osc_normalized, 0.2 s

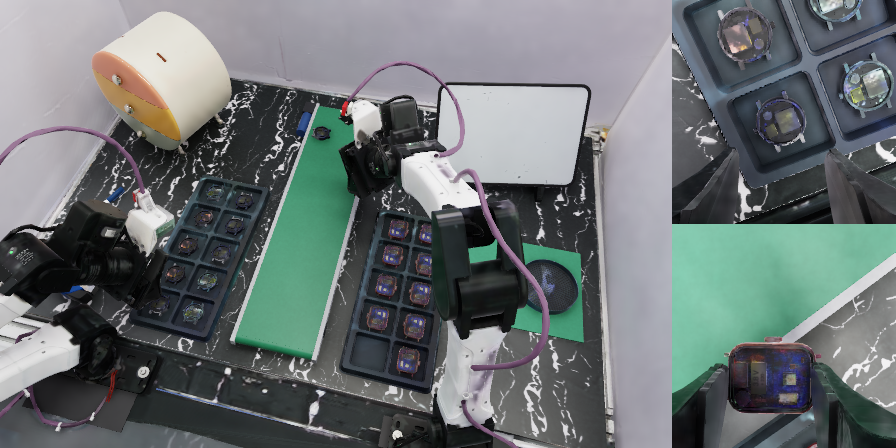R 431 -61 102, 42 59 -69, 80 -60 -3, 44. L 127 249 94, 52 -21 -82, -38 -93 0, 45. Camera -192 -159 888, 54 13 -83, 23 -97 0

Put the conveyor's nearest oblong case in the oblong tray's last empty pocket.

[-0.372, -0.113, -0.008, -0.004, 0.003, 0.178, 0.48, -0.001, -0.002, 0.006, 0.000, 0.000, 0.000, 0.01]
